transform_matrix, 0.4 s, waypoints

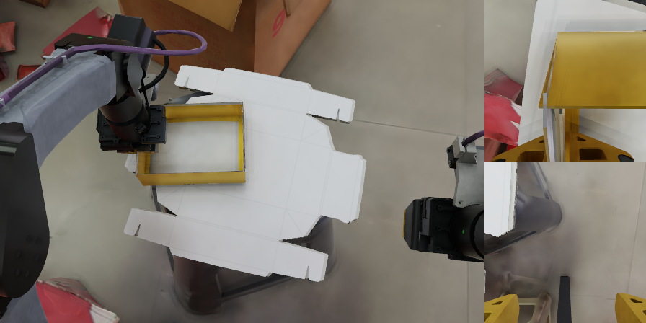R 261 -237 133, 27 0 -96, 1 -100 0, 56. L 375 199 19, -3 -1 -100, 12 -99 0, 3. Camera 118 7 700, 34 4 -94, 10 -99 0
right matrix: 0.963 0.006 0.270 0.261 0.006 -1.000 0.000 -0.237 0.270 0.001 -0.963 0.133; gripper: 0.056
left matrix: 0.992 0.124 -0.031 0.375 0.123 -0.992 -0.006 0.199 -0.032 0.002 -0.999 0.019; gripper: 0.003

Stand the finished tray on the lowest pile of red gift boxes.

right matrix: 0.963 0.005 0.269 0.261 0.005 -1.000 -0.001 -0.237 0.269 0.002 -0.963 0.133; gripper: 0.057
left matrix: 0.992 0.125 -0.014 0.376 0.125 -0.992 -0.003 0.200 -0.015 0.001 -1.000 0.027; gripper: 0.000
